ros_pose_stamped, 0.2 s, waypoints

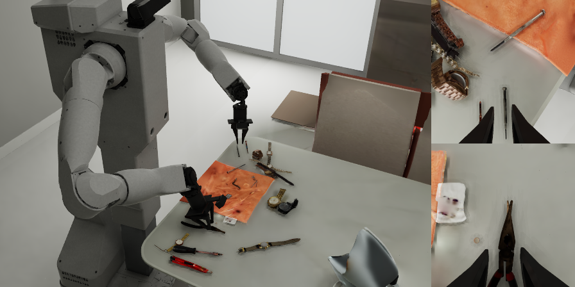R 410 -184 19, 42 2 -91, 5 -100 0, 34. L 369 281 72, 13 -31 -94, -92 -39 0, 19. Camera 910 -1437 1292, -29 77 -56, 93 35 0
right_pose: {position: {x: 0.4103, y: -0.1843, z: 0.0191}, orientation: {x: -0.976, y: -0.024, z: -0.218, w: 0.005}}
right_gripper: {position: 0.0338}
left_pose: {position: {x: 0.3688, y: 0.2813, z: 0.0721}, orientation: {x: 0.823, y: -0.543, z: 0.139, w: 0.094}}
left_gripper: {position: 0.0189}

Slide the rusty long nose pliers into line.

right_pose: {position: {x: 0.4100, y: -0.1860, z: 0.0150}, orientation: {x: -0.975, y: -0.026, z: -0.220, w: 0.008}}
right_gripper: {position: 0.0347}
left_pose: {position: {x: 0.3686, y: 0.2813, z: 0.0718}, orientation: {x: 0.822, y: -0.544, z: 0.140, w: 0.095}}
left_gripper: {position: 0.0200}
